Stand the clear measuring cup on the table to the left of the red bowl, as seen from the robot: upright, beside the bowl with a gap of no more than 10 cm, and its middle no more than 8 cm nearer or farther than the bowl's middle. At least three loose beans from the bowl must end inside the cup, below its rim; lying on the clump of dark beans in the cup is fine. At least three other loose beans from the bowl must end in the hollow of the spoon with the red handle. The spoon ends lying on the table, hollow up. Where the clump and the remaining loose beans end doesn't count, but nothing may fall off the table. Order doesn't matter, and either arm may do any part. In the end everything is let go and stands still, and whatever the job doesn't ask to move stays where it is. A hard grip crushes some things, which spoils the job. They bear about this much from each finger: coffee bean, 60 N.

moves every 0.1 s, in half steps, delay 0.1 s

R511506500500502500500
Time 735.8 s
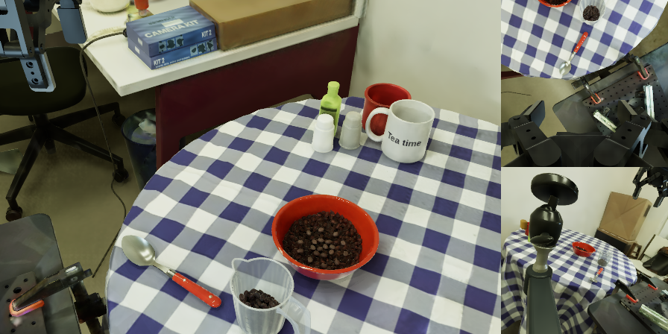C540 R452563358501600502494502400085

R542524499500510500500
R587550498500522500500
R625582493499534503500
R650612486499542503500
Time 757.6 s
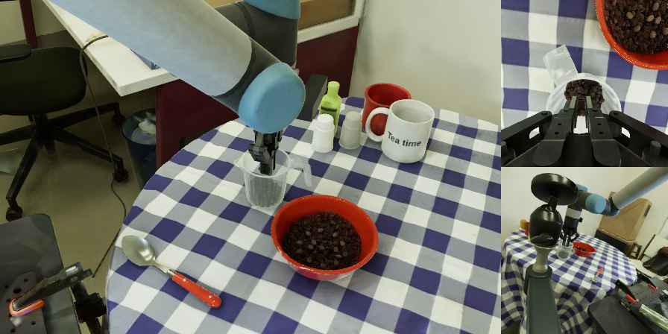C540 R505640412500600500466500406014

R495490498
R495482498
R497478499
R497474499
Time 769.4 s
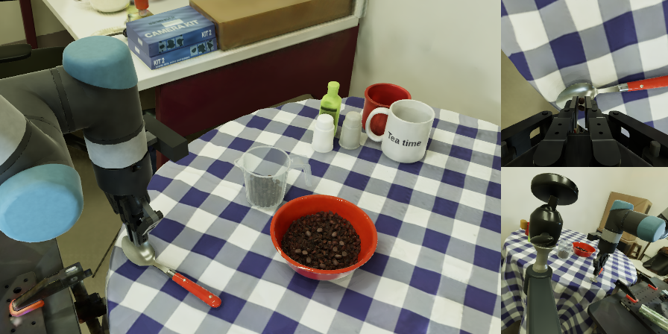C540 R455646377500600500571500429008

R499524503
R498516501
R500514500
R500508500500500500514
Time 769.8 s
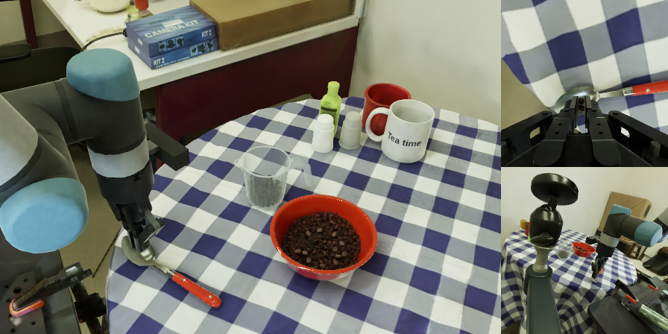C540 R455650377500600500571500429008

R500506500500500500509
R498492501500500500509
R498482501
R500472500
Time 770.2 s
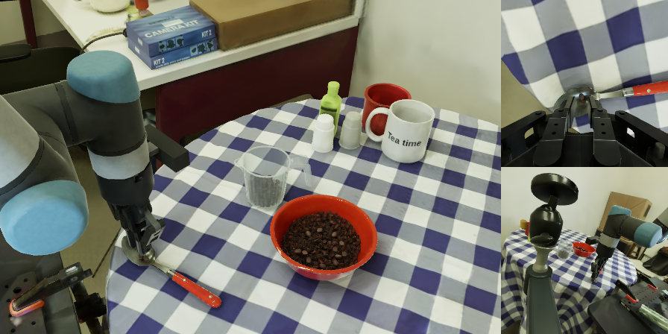C540 R455650377500600500571500429018

R503470501
R503470501500500500524
R503470503500500500524
R503468503500500500523
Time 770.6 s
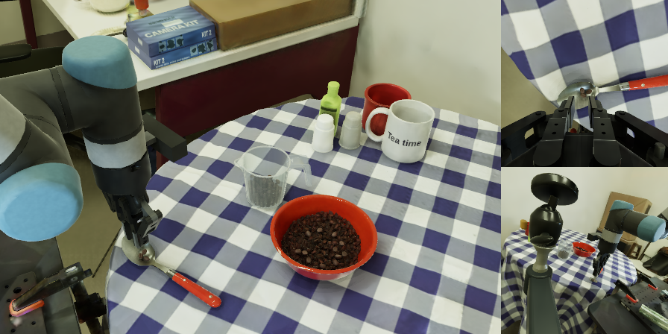C540 R454645377500600500571500429025

R505466502502500499510
R505478502
R505488502
R504496505
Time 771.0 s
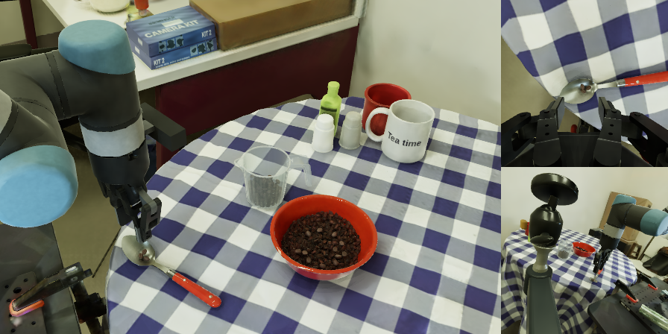C540 R454640377499600500571501429042

R504496505
R503498503
R505498502
hold
hold
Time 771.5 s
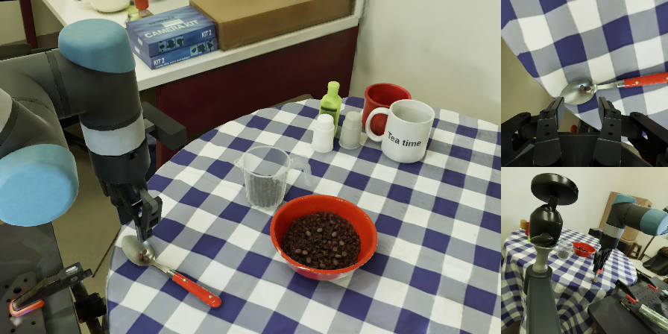C540 R455640377500600500571500429042

hold
hold
R500488500
R500476500
R500466500500500500540
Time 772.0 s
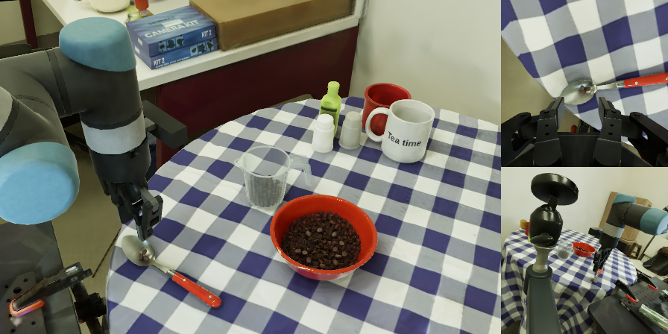C540 R455639377500600500571500429042

R500466500499500498540
R501478502499500498540
R501478502500500500530
R501474502500500500517
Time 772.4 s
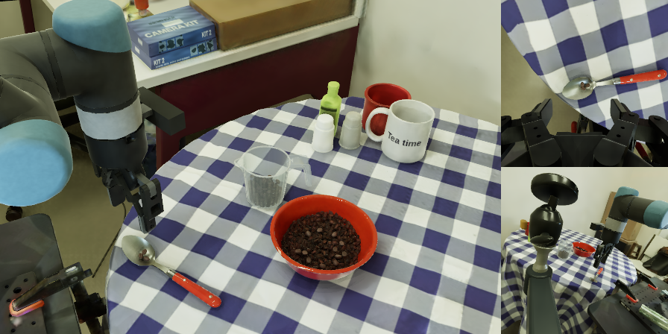C540 R454634377500600500571500429075

R502464499
R502464499
R502476499
R500478500
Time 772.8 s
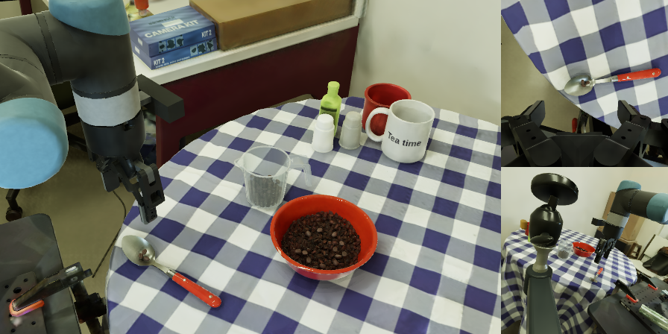C540 R454629377500600500571500429085

R502474499
R503476501
R503488501
hold
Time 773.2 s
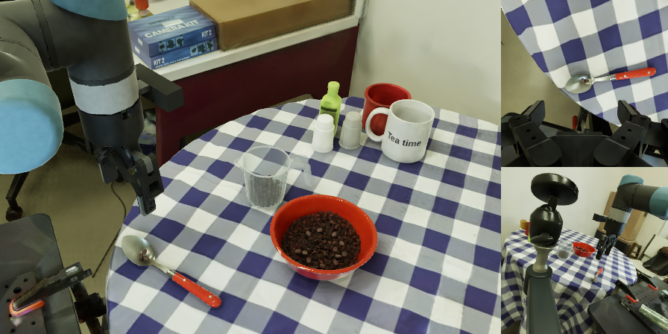C540 R455625377500600500571500429085

hold
hold
hold
hold
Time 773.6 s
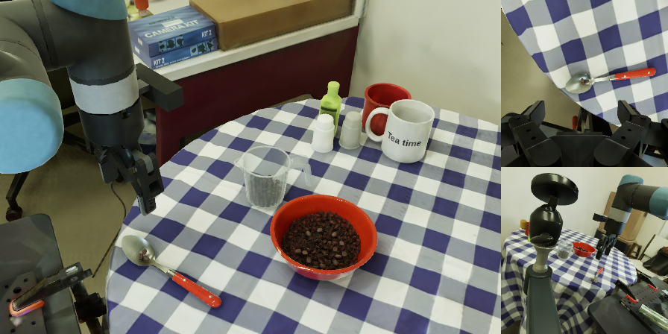C540 R455625377500600500571500429085

hold
hold
hold
hold
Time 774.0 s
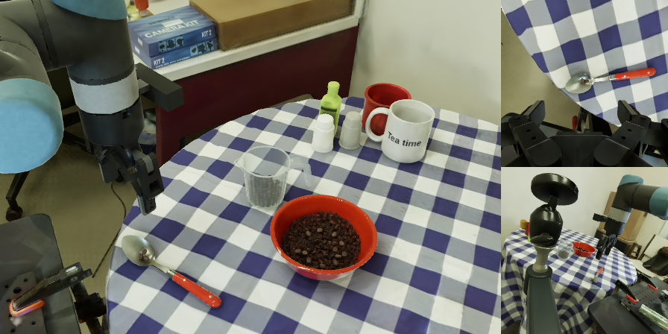C540 R455625377500600500571500429085

hold
hold
hold
hold
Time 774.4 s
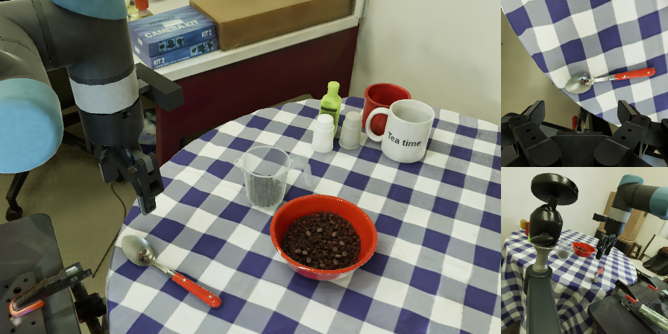C540 R455625377500600500571500429085

done
